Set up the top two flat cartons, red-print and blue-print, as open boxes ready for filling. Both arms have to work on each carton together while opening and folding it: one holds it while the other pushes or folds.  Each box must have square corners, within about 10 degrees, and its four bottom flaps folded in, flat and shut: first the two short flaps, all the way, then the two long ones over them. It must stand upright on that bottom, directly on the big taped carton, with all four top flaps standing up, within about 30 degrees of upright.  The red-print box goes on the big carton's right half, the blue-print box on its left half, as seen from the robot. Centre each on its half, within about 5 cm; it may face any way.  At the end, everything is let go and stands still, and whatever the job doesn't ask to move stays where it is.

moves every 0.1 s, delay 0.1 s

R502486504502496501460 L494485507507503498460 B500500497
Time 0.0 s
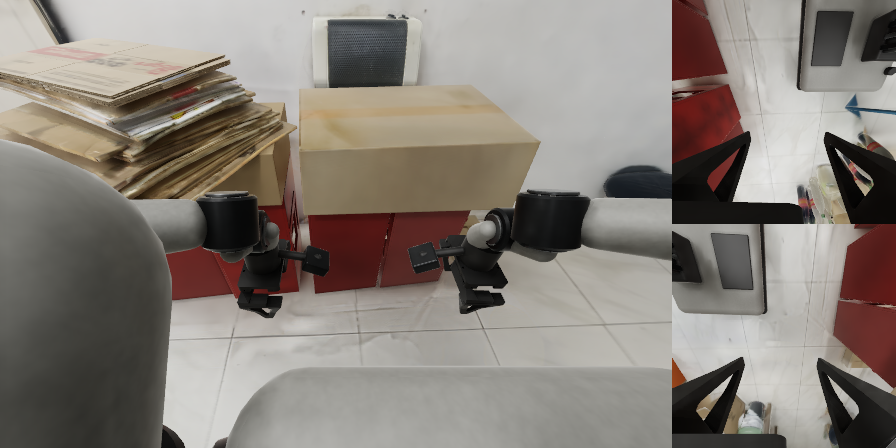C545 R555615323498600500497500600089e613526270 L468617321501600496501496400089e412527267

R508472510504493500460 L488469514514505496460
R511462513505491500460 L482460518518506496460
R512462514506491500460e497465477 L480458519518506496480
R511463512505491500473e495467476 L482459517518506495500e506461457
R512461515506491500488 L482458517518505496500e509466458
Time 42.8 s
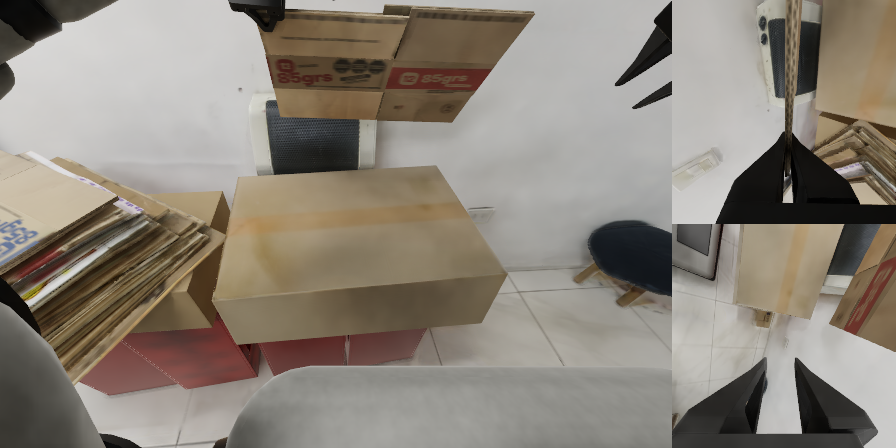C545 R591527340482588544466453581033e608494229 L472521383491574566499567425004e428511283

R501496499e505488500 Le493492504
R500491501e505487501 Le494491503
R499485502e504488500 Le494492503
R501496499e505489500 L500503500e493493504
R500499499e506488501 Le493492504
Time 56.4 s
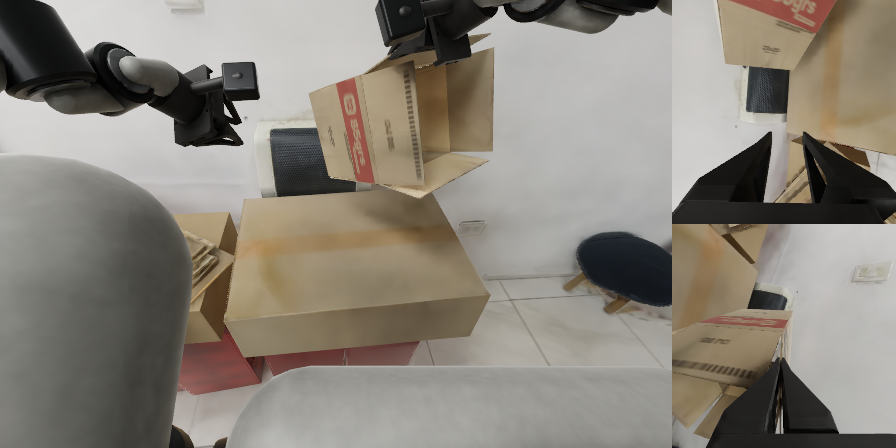C545 R523528366446558561465419547002e609510270 L455558360536573558516556419020e414507247

R518504471502487502499 L484518492496505487481
R515504475501489501499 L482518493496502489500
R518503477501490501499 L487517492495503490500
R517503472502487502499 L496516490496505487500
R514503476501489502499 L493514493496503489500
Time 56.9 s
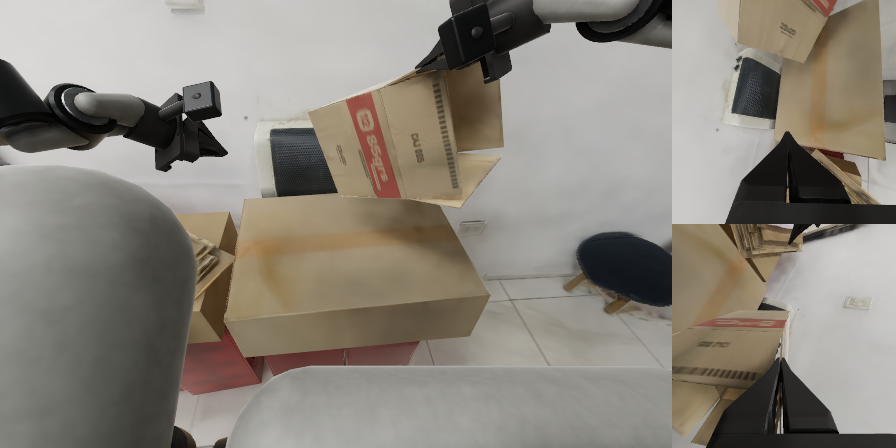C545 R531530351432555547456417534002e614507256 L449566355556566550521547414000e414507246

R516503477501490501499 L499516491495503489500
R516502471502486502499 L505511490496505486500
R516502477501489502499 L505509492496505488500
R519503480501491501499 L508512492495504489500
R518504473502487501499 L515508491496505487500
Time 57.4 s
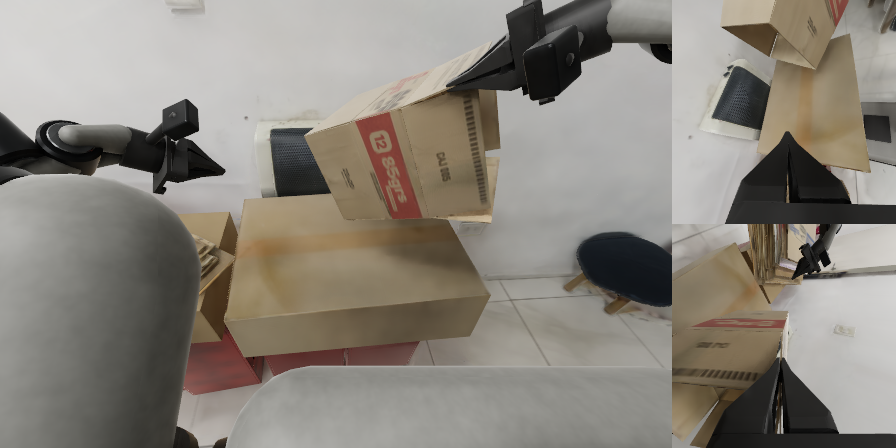C545 R538528339422553534452415523002e615503248 L452569352570557542522538410000e413509249

R515503477502489501499 L513507492496504488500
R517504479501491501499 L515508492496504488500
R517504472502487501499 L521505491496505486500
R515503477501489501499 L519505491496505489500
R516504478501490501499 L519506492496504489500
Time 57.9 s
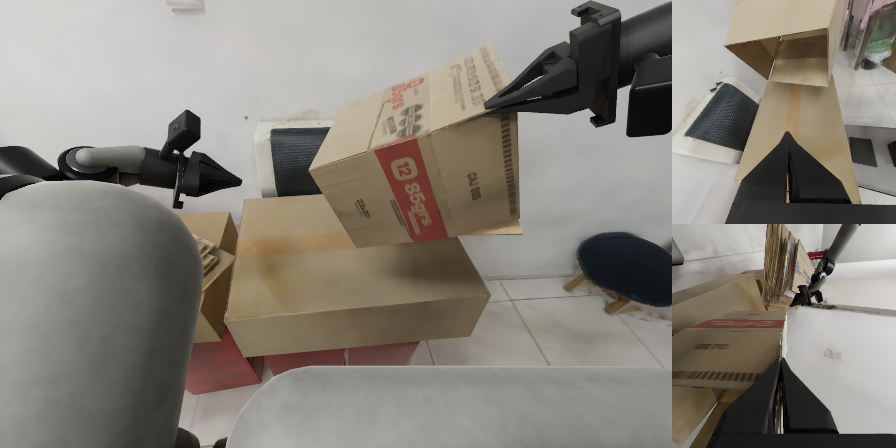C545 R546530325416551516449414508002e615502243 L461572347585542531521526406000e411515252

R516503472502486502499 L523503491496505486500
R515503476501489501499 L520504491496504488500
R508501491500496501499 L523506490495505487500
R501500498 L528504489495506484500
L534505487495507481500
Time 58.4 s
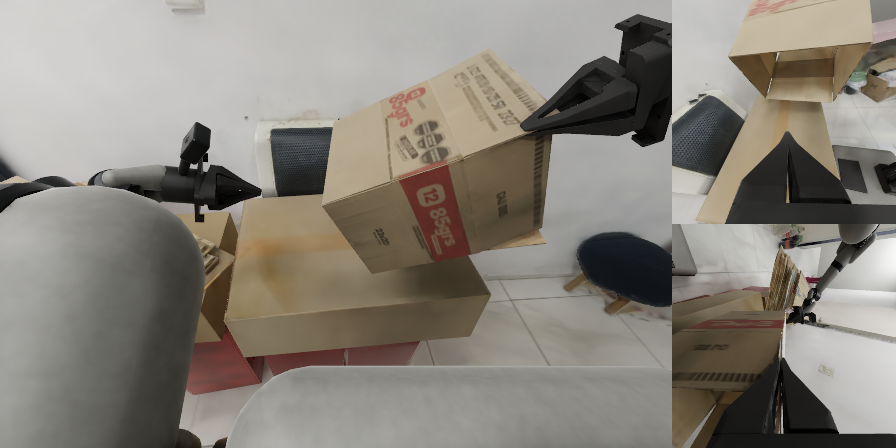C545 R550531318414550507450414500002e615501242 L473574343595523521518514403000e410523255

L533507486494507481500
L521503491496505488500
L519502492497504490500
L519501492497504489500
L522500492497505488500e503516509
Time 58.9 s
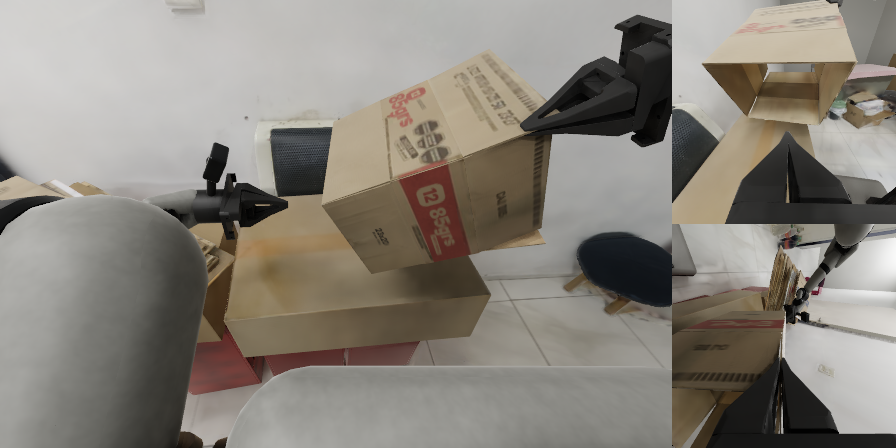C545 R550531318414550507450413500002e615501242 L482576339599506513513506401000e410532258

L514502493497503493500e503509506
L509499498499502495500
L508494500501502495500
L510499496499502494500
L509500497499502494500
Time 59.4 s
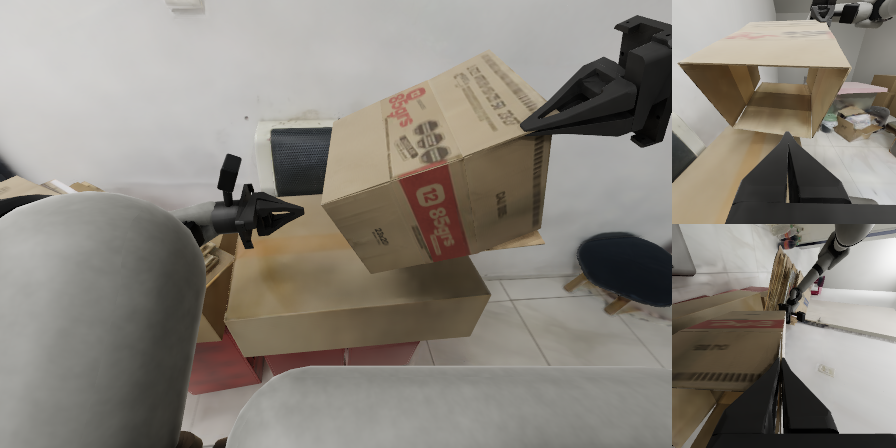C545 R550531318413550507450413500002e615501243 L488577336599495509509500400000e410537260

L507499498499502495500
L506499498499501496500
L505500498499500497500
L505500498499501497500
L506500498499501496500
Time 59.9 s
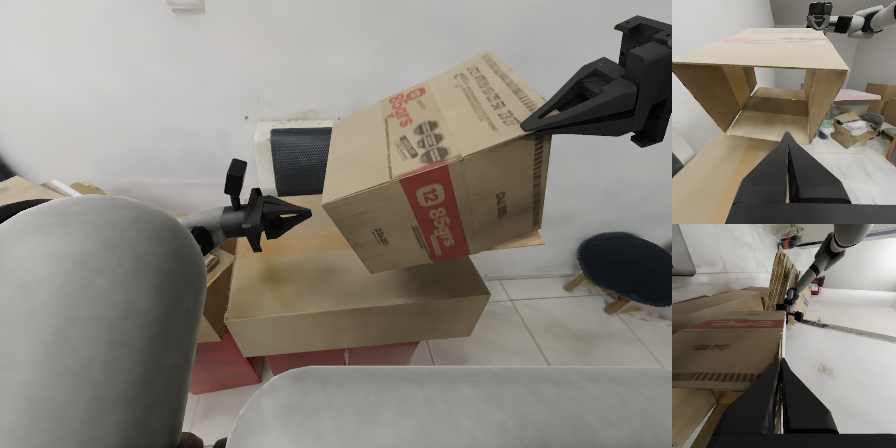C545 R550531318413550507450413500002e615501243 L491577335599490507507499400000e411541261

L504500498499501497500
L502501499
hold
hold
hold
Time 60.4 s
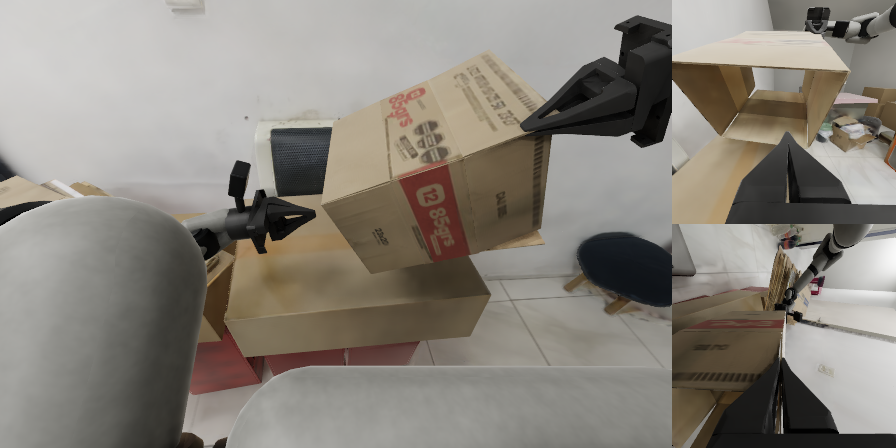C545 R550531318413550507450413500002e615501243 L493577335599487506506497400000e411541262

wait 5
L512483499
L525467499
L530454498
L524453500502501501500
L506459500
L493462498
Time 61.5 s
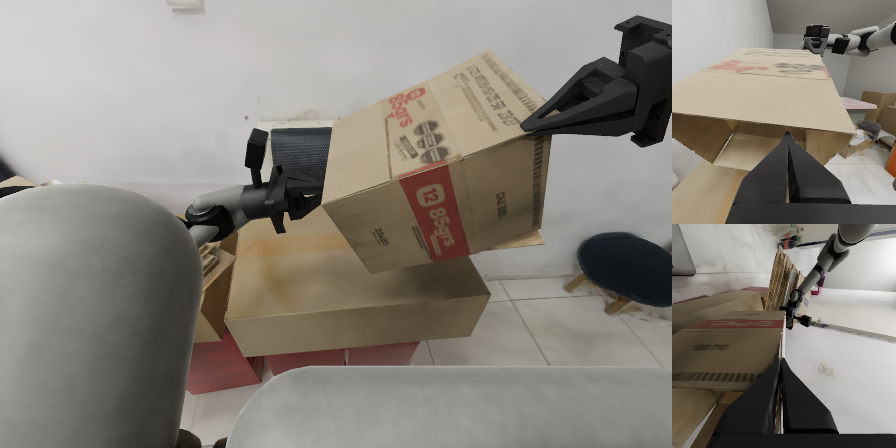C545 R550531318413550507450413500002e615501242 L502558334599485505505497400000e411533260

L483465498
L482466497
L489492495
L497520493
L501537490
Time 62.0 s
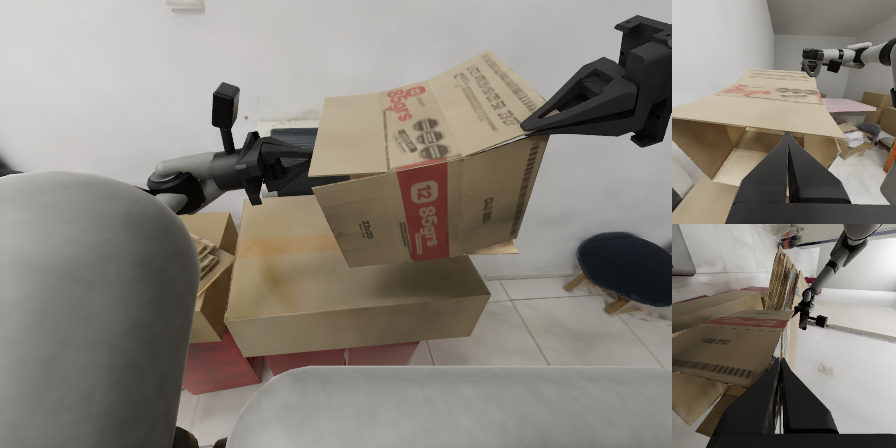C545 R550531318413550507450413500002e615501243 L496552333599487505505499400000e411525257

L500527494
L500523494
L502527492
L502537489
L502525493
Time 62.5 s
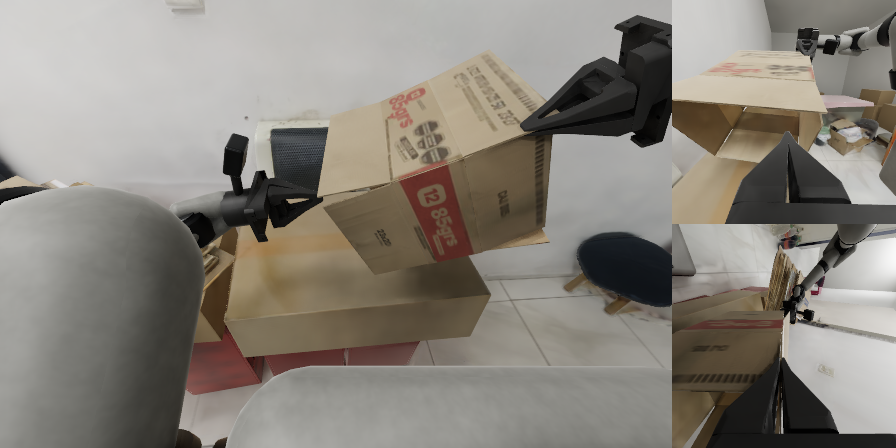C545 R550531318413550507450413500002e615501243 L496569327599487505504497400000e410533258

L505519490
L508521484
L510529478
L507520486
L507517488
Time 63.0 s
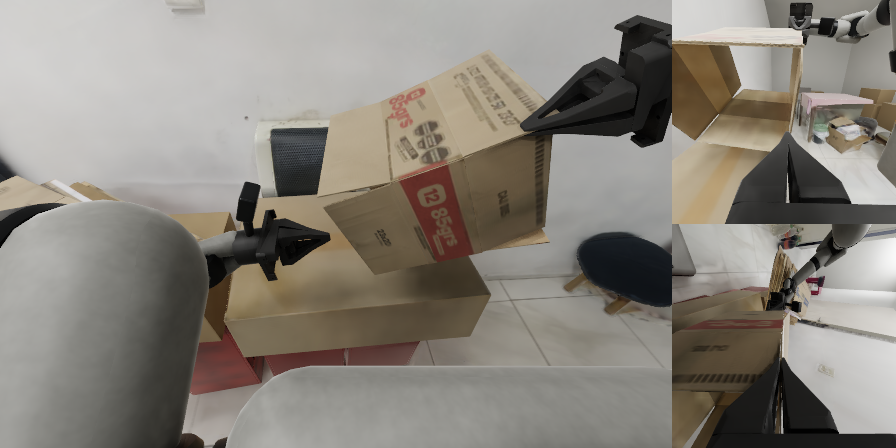C545 R550531318413550507450413500002e615501243 L499579320599486505504496400000e410539258

L508521484
L511528477
L507520485
L518506492
L529498495
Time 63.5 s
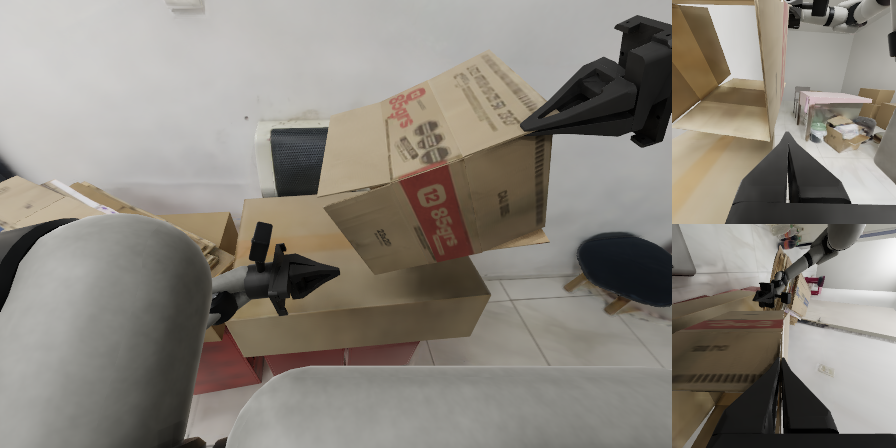C545 R550531318413550507450413500002e615501243 L504589313599487506506497400000e411546258

L533495493
L526492509
L520491525
L515490527
L511491531
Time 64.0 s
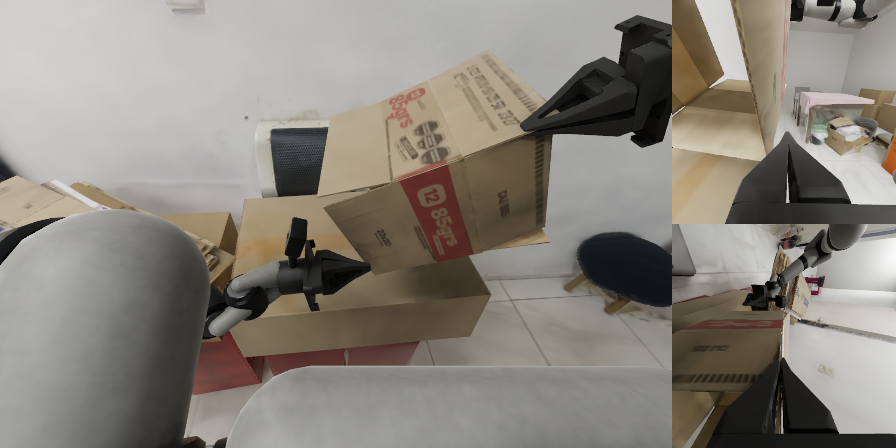C545 R550531318413550507450413500002e615501243 L516586317599486505504497400000e413553262

L511493534
L510492531
L517488525
L524487523
L523485522
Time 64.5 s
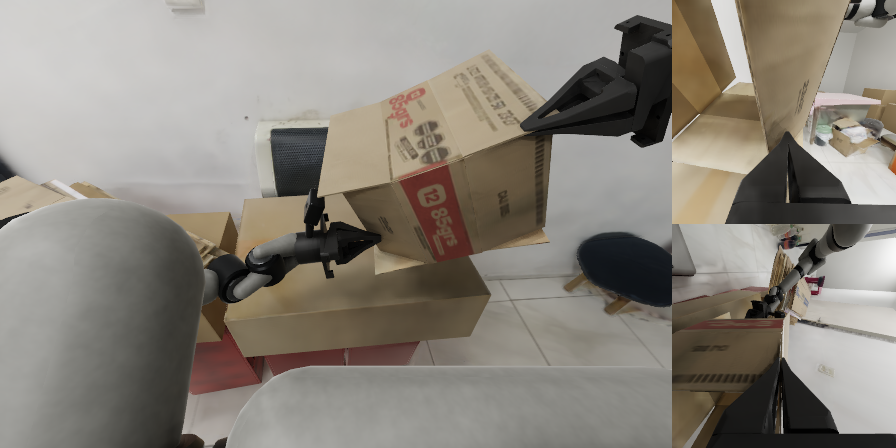C545 R550531318413550507450413500002e615501243 L524584330599487504504496400000e418559268

L525482515
L529483509
L523486504
L525484497
L529484493
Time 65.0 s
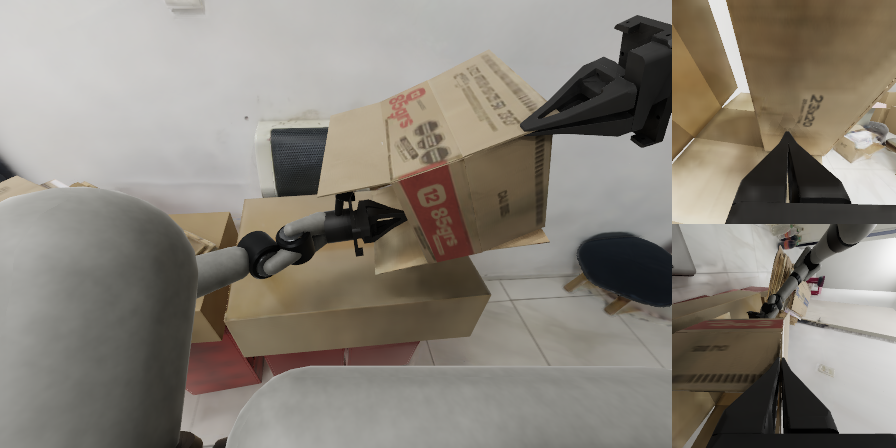C545 R550531318413550507450413500002e615501242 L534578335599486506506496400000e423562274

L523486494
L499495504
L481500513
L472506520
L479509516
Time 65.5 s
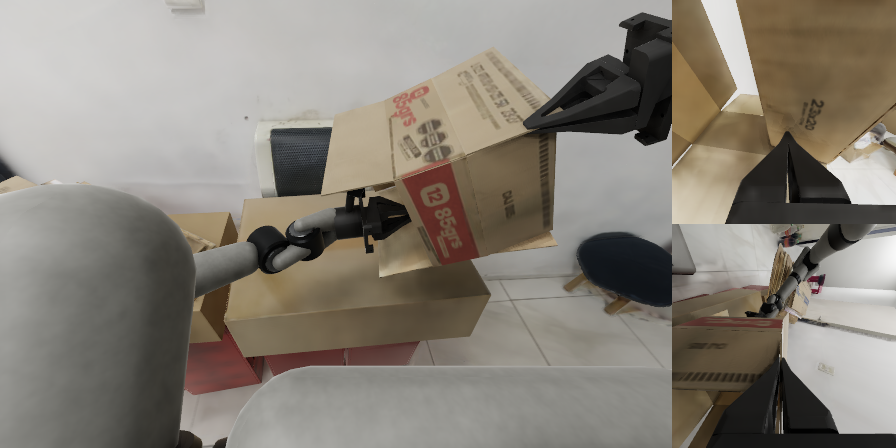C545 R551531318414550508450413500002e615501242 L534577337599486504504498400000e424563276

L480510514
L476509516
L468513523
L479509514
L482507516
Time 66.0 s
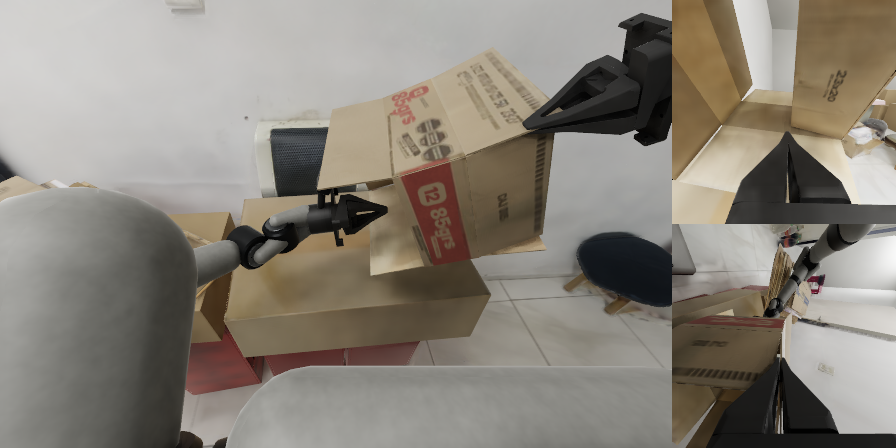C545 R551531318414550508450413500002e615501242 L523584345599487504504497400000e424564275

L480506522
L474510530
L485505517
L489503519
L487503526
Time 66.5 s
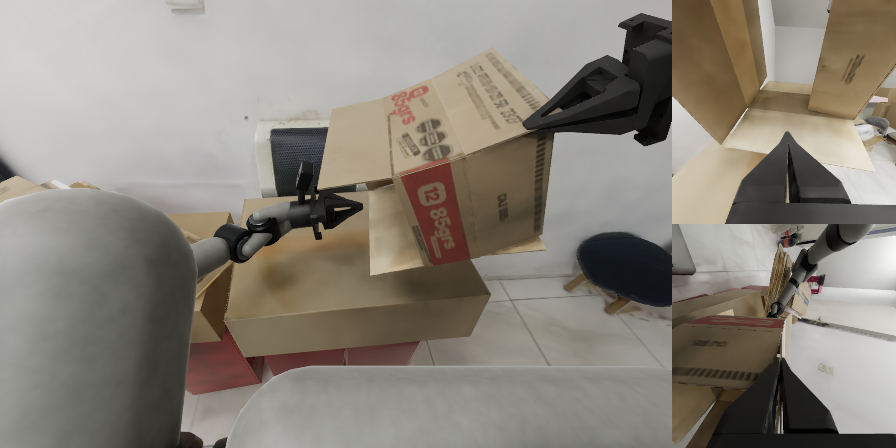C545 R551531318414550508450413500002e615501242 L515588353599487504504497400000e426566277

L481505535
L489502521
L496497524
L498496532
L496497541
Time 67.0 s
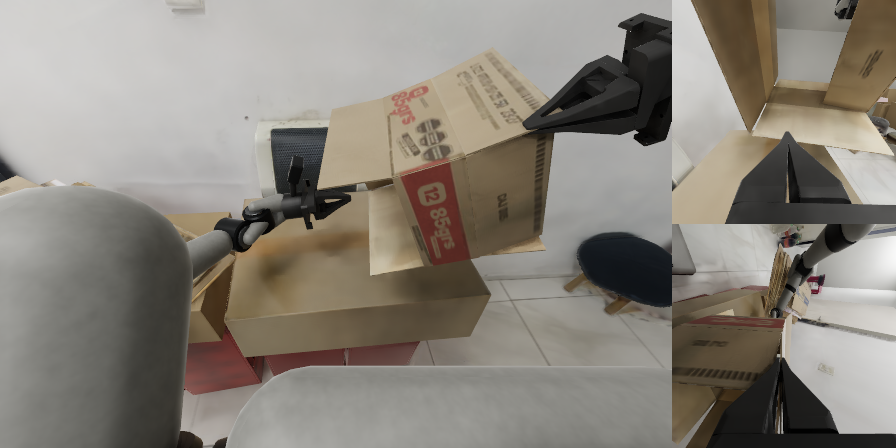C545 R551531318414550508450413500002e615501242 L508592368599486506505496400000e433569283

L501495524
L506494523
L507494531
L507493540
L510489525
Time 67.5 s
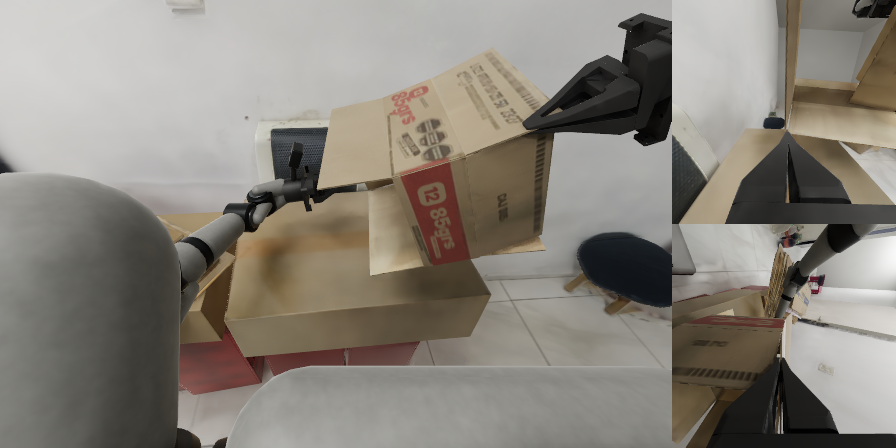C545 R551531318414550508450413500002e615501242 L508592383599487506506496400000e445570293

L522484513
L529482508
L528485509
L522487491
L515489474
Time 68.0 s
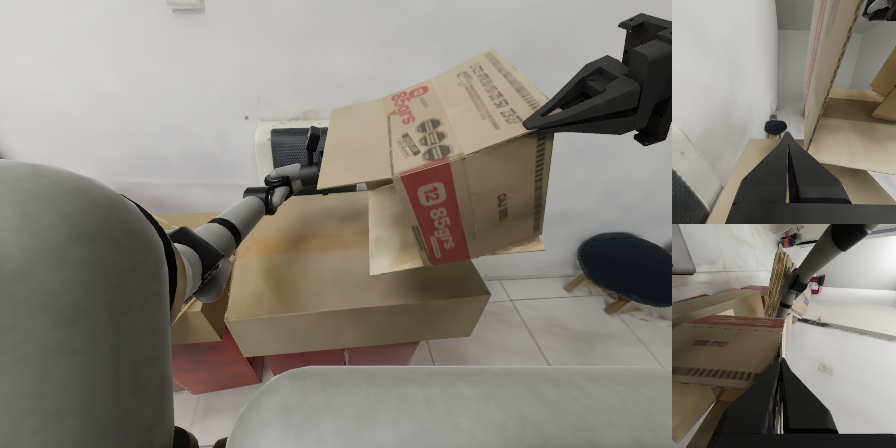C545 R551531318414550508450413500002e615501242 L521585386599487504504498400000e450567297

L505494474
L496504475498498502500
L499502470
L503497470
L508494476e483501485
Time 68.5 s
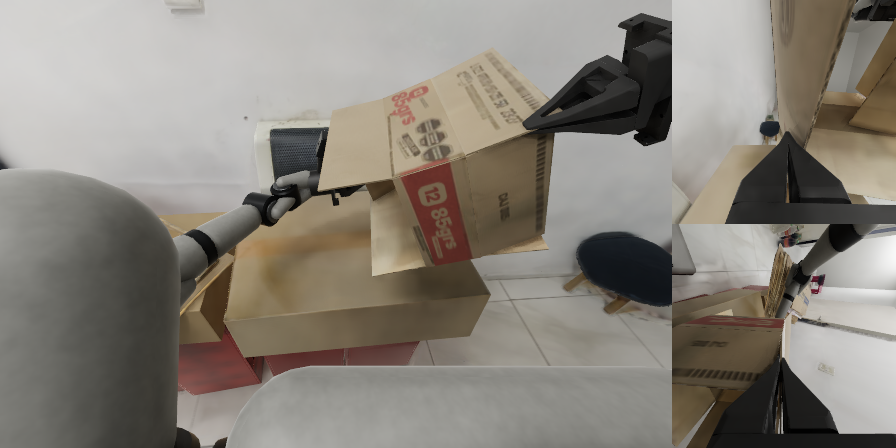C545 R550533318414550507450413500002e614503243 L523585369599486505504498400000e438570289

L514490477e486500487
L517491478
L522490484
L526488491
L521490494
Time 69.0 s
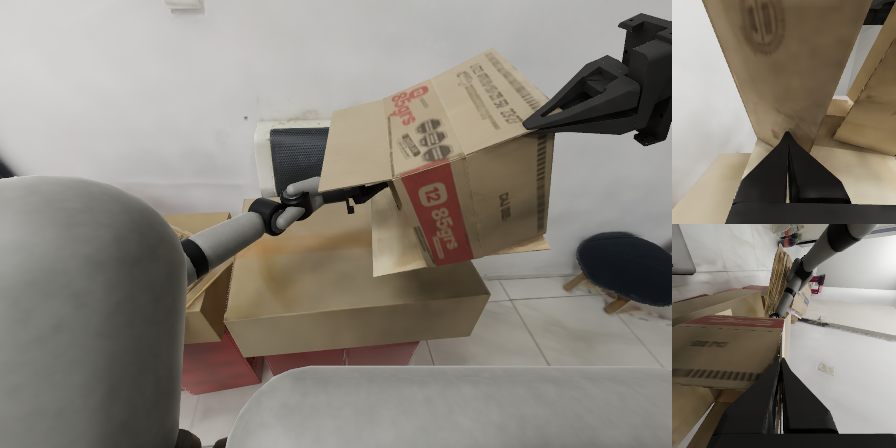C545 R550533318414550507450413500002e614503243 L532581362599486506506496400000e435570286

L524485499
L530483502
L524485500
L498498496
L477510493
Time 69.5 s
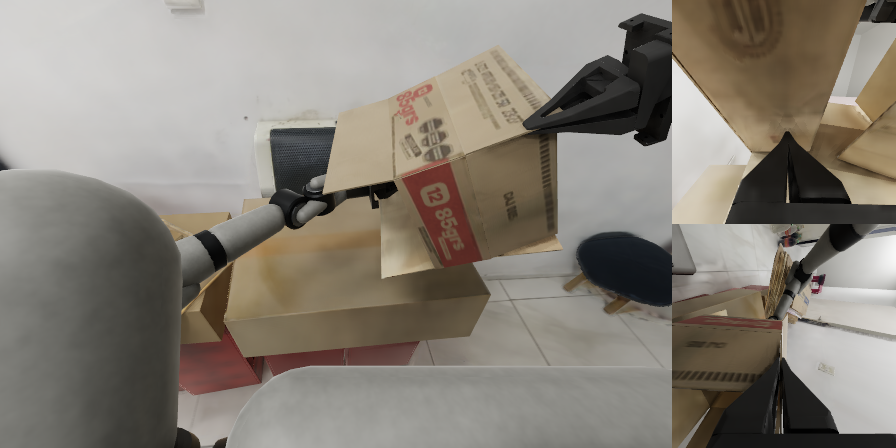C545 R550533318414550508450413500002e614503243 L541577361599486506505497400000e436570288

L469515492
L467520493
L467515493
L468512493
L468514493
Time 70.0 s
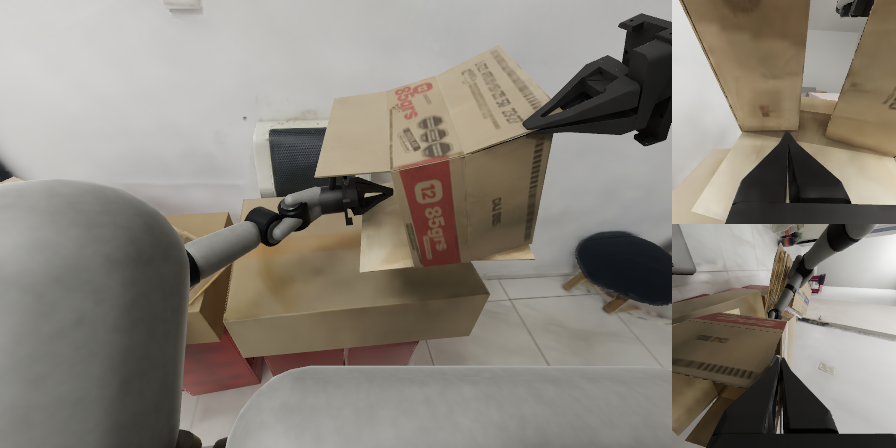C545 R550533318414550507450413500002e614503243 L524587356599487505505497400000e430570281

L469515492
L471513494
L480508498
L483507499
L483505498
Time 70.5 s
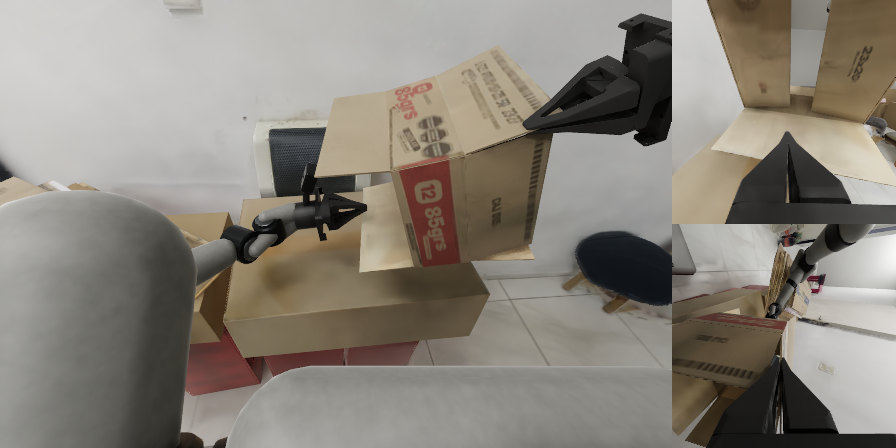C545 R550533318414550507450413500002e614503243 L515592353599486504504497400000e426570277

L482506499
L485506500
L488504500
L490502500
L491502501
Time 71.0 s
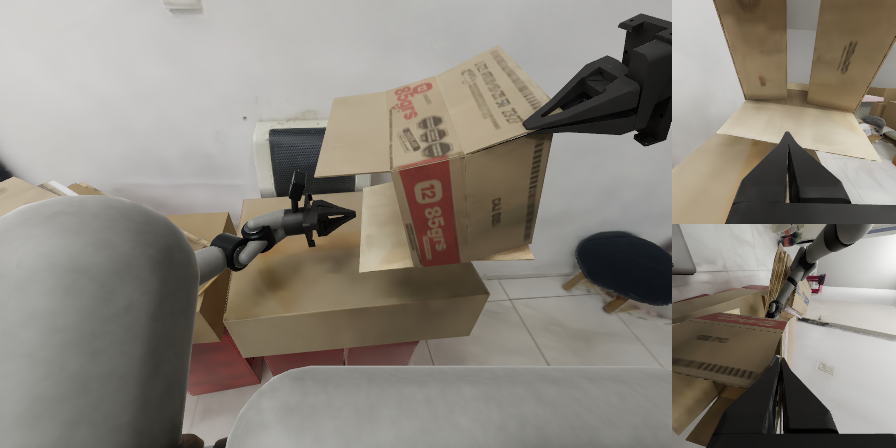C545 R550533318414550507450413500002e614503243 L510595352599487505504497400000e424570275

L492501501
L492501501
L492501501
L492501501
L494500501
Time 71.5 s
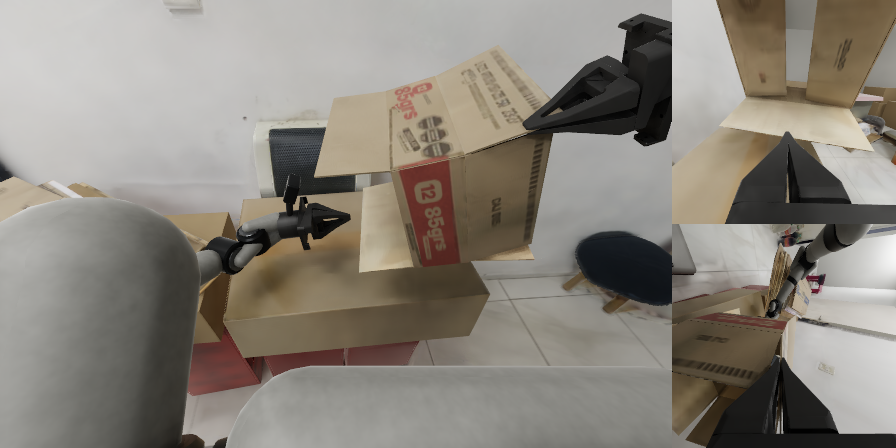C545 R550533318414550507450413500002e614503243 L507596351599487505504497400000e424570274

L495499502
L496498503
L497498503
L497498502
L498498502
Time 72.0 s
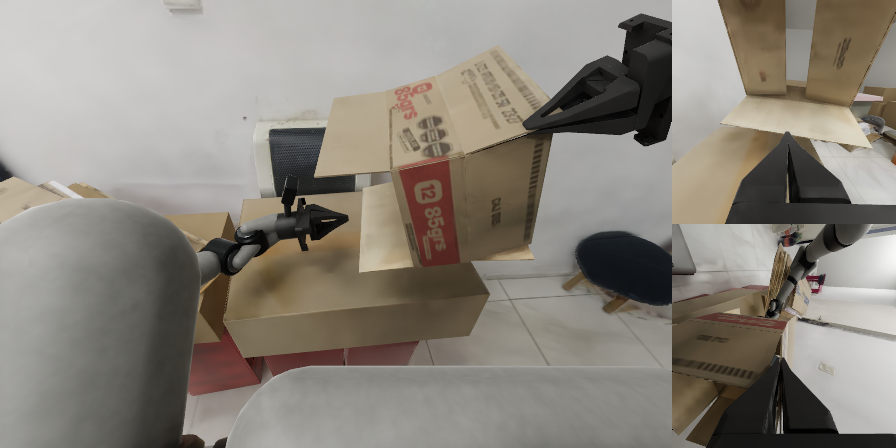C545 R550533318414550507450413500002e614503243 L507597351599487505504497400000e423570274

L498498501
L499498501
hold
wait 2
L505513498501501503500
L510528496501502506500
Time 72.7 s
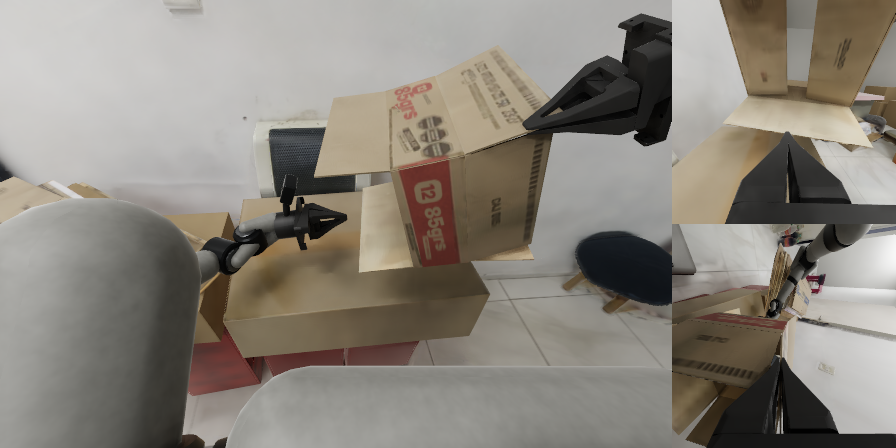C545 R550533318414550507450413500002e614503243 L506599351599490505505498400000e424571274

L513536495501502507500
L524523493501502505500
L535513491501502504500
L530505493501502503500
L521483496
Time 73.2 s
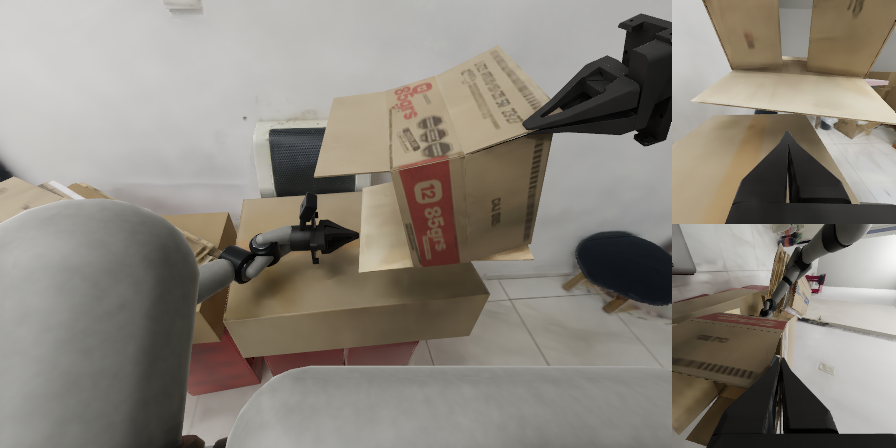C545 R550533318414550507450413500002e614503243 L517608348600497502502500400000e426572276

L514466499
L505455500
L495456501
L498459500
L507460499
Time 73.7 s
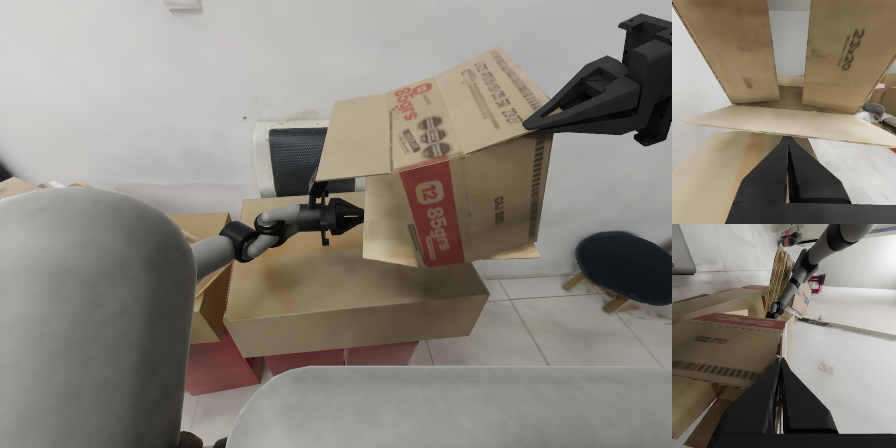C545 R550533318414550507450413500002e614503243 L518589349600497502502501400000e424565277

L520465496
L526470495
L531479494
L534482494
L509490497
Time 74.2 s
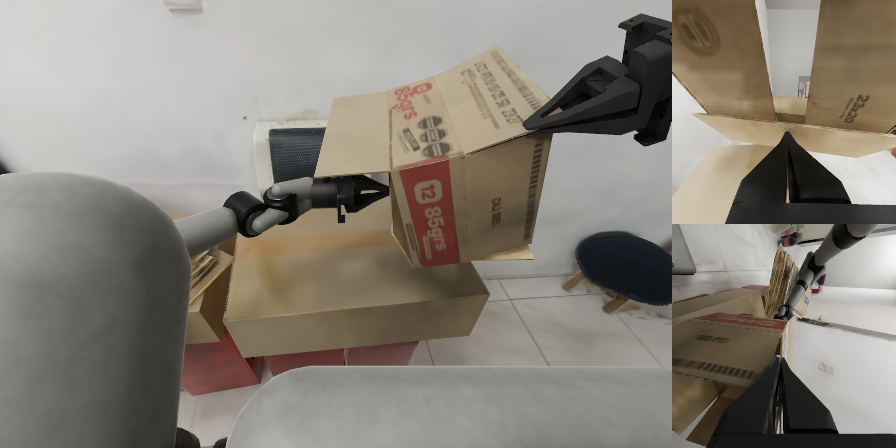C545 R550533318414550507450413500002e614503243 L529576348600497503503501400000e422558278

L481499501
L464506505
L472505507
L474504504
L469500503
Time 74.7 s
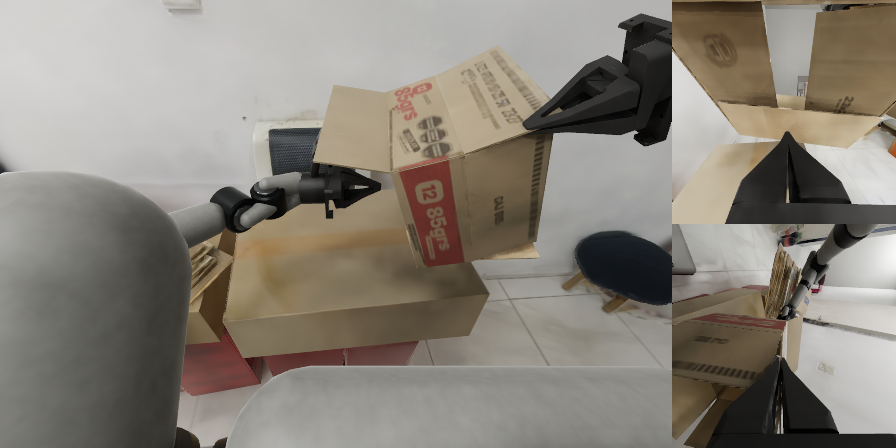C545 R550533318414550507450413500002e614503243 L518575349600497501501501400000e419555276

L461499507
L473502506
L469490505
L459477505
L453465507
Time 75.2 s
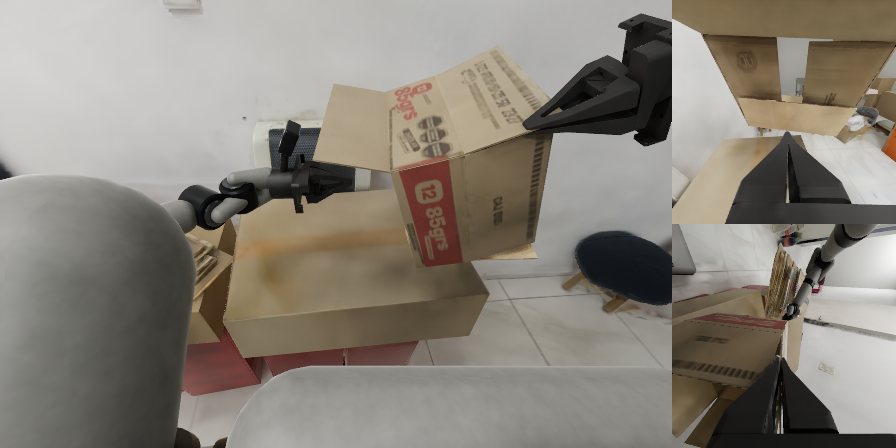C545 R550533318414550507450413500002e614503243 L502571351600496501501500400000e416549273

L459457507
L474448503
L485444501
L503446497
L513450495
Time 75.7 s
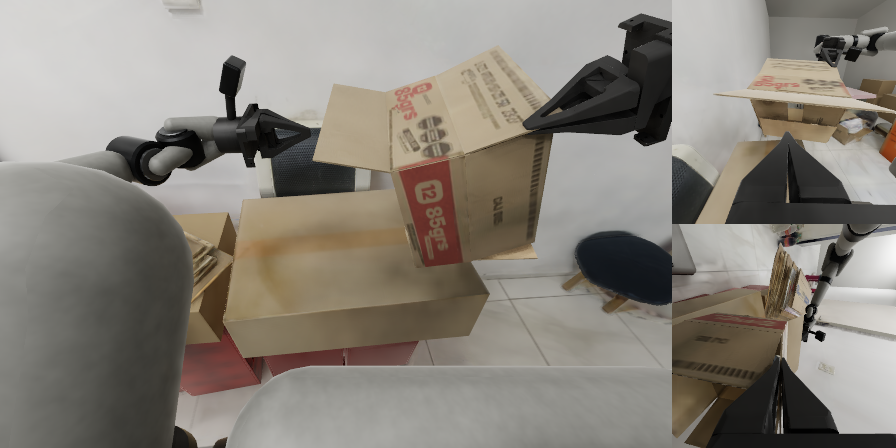C545 R550533318414550507450413500002e614503243 L490546354600497502502501400000e412536268

L525480494
L530505495
L527518496
L521528495
L515533497
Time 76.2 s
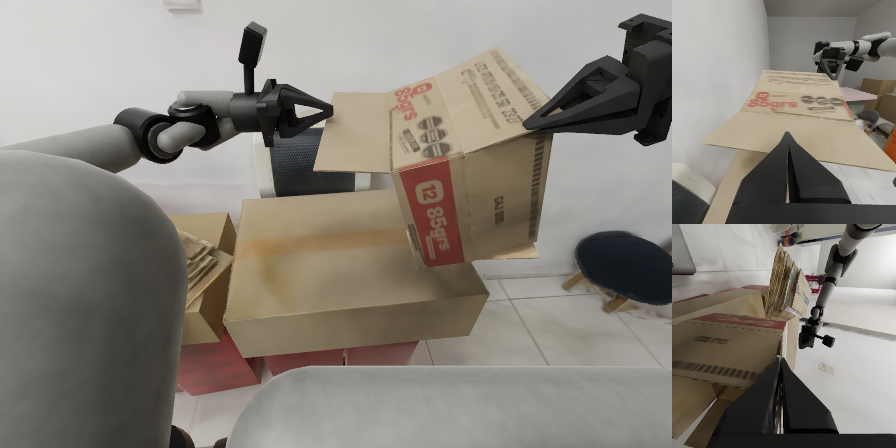C545 R550533318414550507450413500002e614503243 L501546352600498502502502400000e413536270

L511534497
L517531496
L523528497
L524524497
L529518495
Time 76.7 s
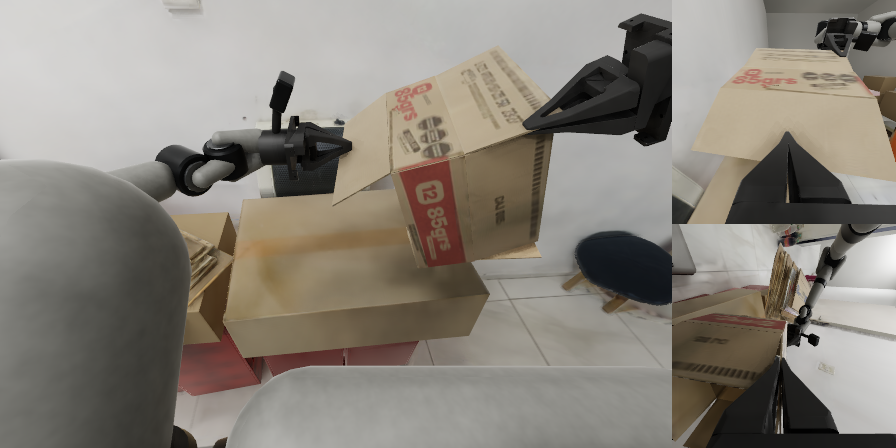C545 R550533318414550507450413500002e614503243 L509559351600498502502501400000e415543273

L533512495e509521510
L530508495e508518509
L532501493
L534495494
L528493493
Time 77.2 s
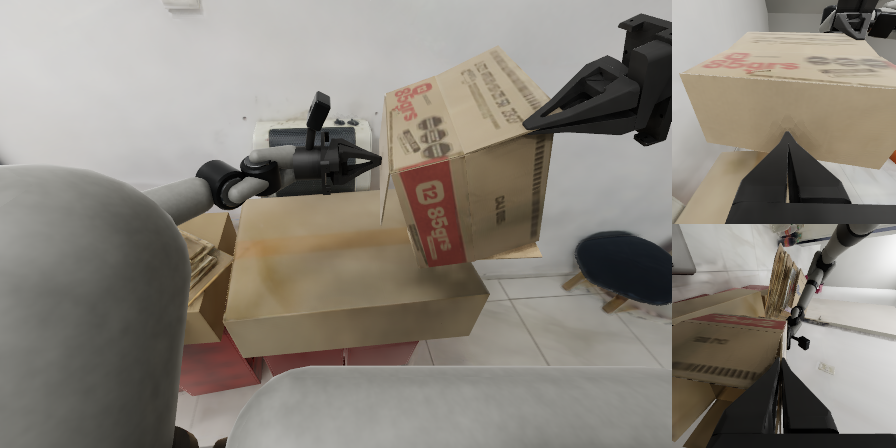C545 R550533318414550507450413500002e614503243 L524561349600497503503500400000e418550276

L501501495
L478510499
L478511499
L474516503
L471516502
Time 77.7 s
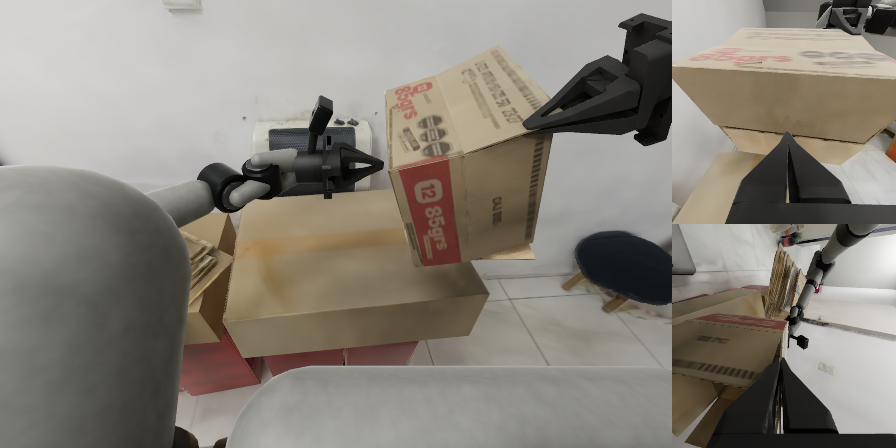C545 R550533318414550507450413500002e614503243 L517565348600497501501502400000e417551275

L474515503
L476520501
L477520499
L476522501
L485515501
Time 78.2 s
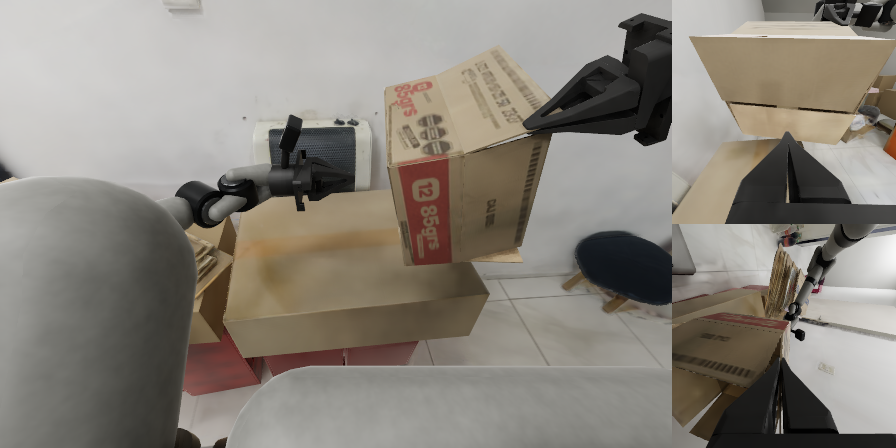C545 R550533318414550507450413500002e614503243 L505574349600498502502501400000e415551272

L490511500
L490510499
L488513500
L490512499
L492509500
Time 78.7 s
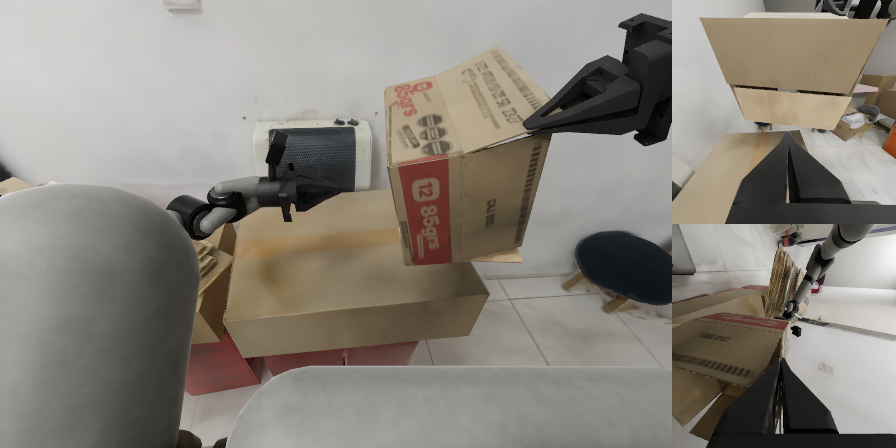C545 R550533318414550507450413500002e614503243 L501578348600497502502501400000e415553270

L494507500
L495507500
L496506499
L496505499
L496505500
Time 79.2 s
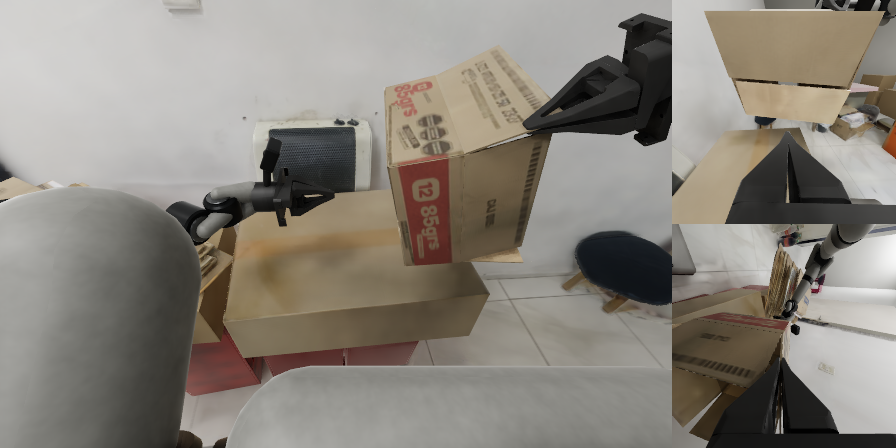C545 R550533318414550507450413500002e614503243 L499580348600497502502501400000e415554270

L495506500
L497504500
L499502499
hold
hold
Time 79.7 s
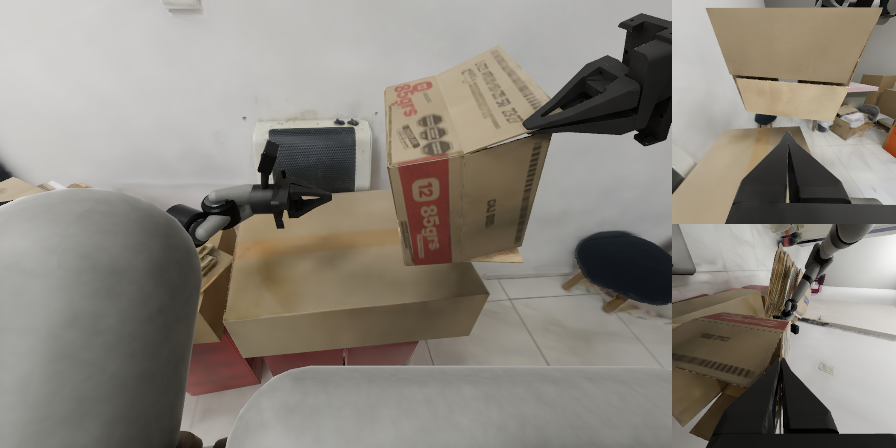C545 R550533318414550507450413500002e614503241 L498581349600497502502501400000e414552269

R504510504498508498499 L490495500506498505535
R507521508496516497499 L481488501512495510535
R510526508496520495499 L476483502515493513528
R512524508497520495499 L477480502515494512508
R511522507497520495499 L477481501515494512500
R511523508497520495499 L477483501514494513500
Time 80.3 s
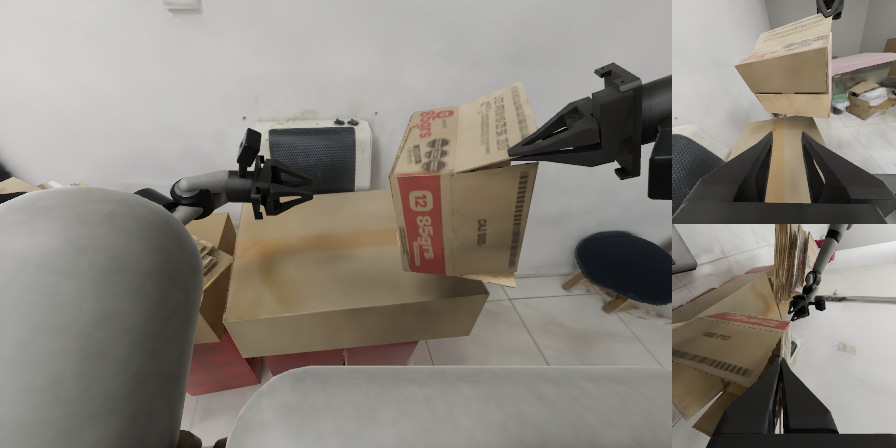C545 R553547323423556532450417525002e611500233 L486574349598516514510526404034e411539263

R510523508497519494499 L477481501515494513500
R511524508496519495499 L477480502515494513500
R511525508496519495499 L477481501515494513500
R511525508496519495499 L477481501515494512500
R507529507497515495499 L478482501514494512500
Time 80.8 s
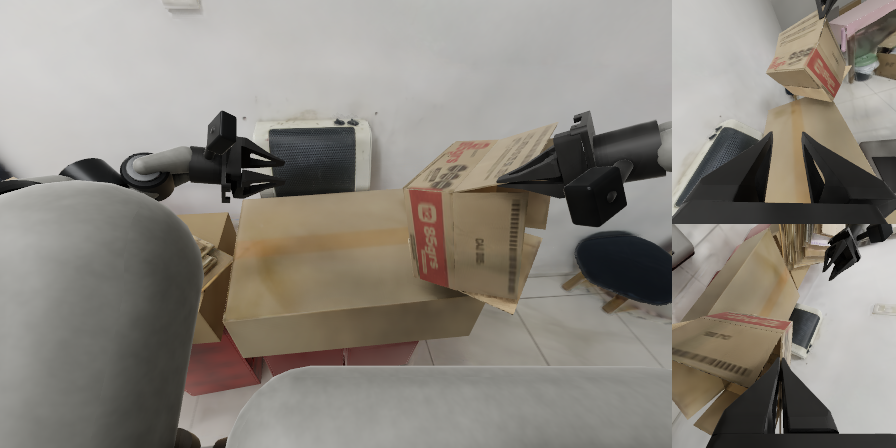C545 R558560328442564550456423547002e610500228 L474566350590531530511551415034e410525256

R504534507498512496499 L479483501513494511500
R502526505498507498499 L486487500510496508500
R489515512498502499499e510513517 L486486500510497508500
R480509522498500498499e513517528 L484485500512496510500
R484505520499499497499 L487486501510496508500
